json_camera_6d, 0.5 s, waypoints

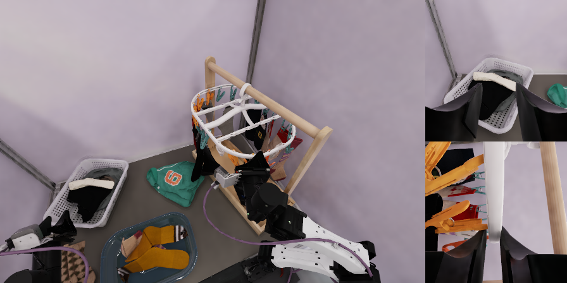R 147 48 606, -4 -77 64, 5 -64 -76, 14. L -473 229 563, -38 -80 47, 92 -29 27, 41. Camera 916, 0 -68 -73
{"right": {"position": [0.147, 0.048, 0.606], "rotation": [-0.998, -0.002, -0.065, 0.051, -0.642, -0.765], "gripper": 0.014}, "left": {"position": [-0.473, 0.229, 0.563], "rotation": [0.078, -0.534, -0.842, 0.920, -0.286, 0.267], "gripper": 0.041}}

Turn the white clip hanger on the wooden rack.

{"right": {"position": [0.069, 0.043, 0.605], "rotation": [-0.993, -0.108, -0.051, 0.110, -0.660, -0.743], "gripper": 0.011}, "left": {"position": [-0.473, 0.229, 0.563], "rotation": [0.078, -0.534, -0.842, 0.920, -0.286, 0.267], "gripper": 0.041}}
